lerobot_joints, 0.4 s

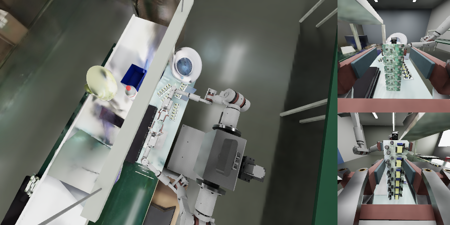R joints 114 -72 -98 -63 110 92 -93, 438 -144 176, 0 100 0, 100 0 0, 41. L joints -95 -102 113 -97 -73 70 72, 440 -103 211, -1 -100 -2, -100 1 0, 68. Camera 292 60 1418, 8 -23 -97, -93 -36 0
{"right_j1.pos": 114.4, "right_j2.pos": -71.6, "right_j3.pos": -97.8, "right_j4.pos": -63.4, "right_j5.pos": 109.9, "right_j6.pos": 91.7, "right_j7.pos": -93.3, "right_grip.pos": 52, "left_j1.pos": -95.2, "left_j2.pos": -102.4, "left_j3.pos": 112.8, "left_j4.pos": -96.8, "left_j5.pos": -72.6, "left_j6.pos": 70.2, "left_j7.pos": 72.0, "left_grip.pos": 88}

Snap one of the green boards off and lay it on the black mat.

{"right_j1.pos": 114.4, "right_j2.pos": -71.6, "right_j3.pos": -97.8, "right_j4.pos": -63.4, "right_j5.pos": 109.9, "right_j6.pos": 91.7, "right_j7.pos": -93.3, "right_grip.pos": 0, "left_j1.pos": -95.6, "left_j2.pos": -101.9, "left_j3.pos": 115.8, "left_j4.pos": -95.8, "left_j5.pos": -72.8, "left_j6.pos": 66.3, "left_j7.pos": 71.6, "left_grip.pos": 82}
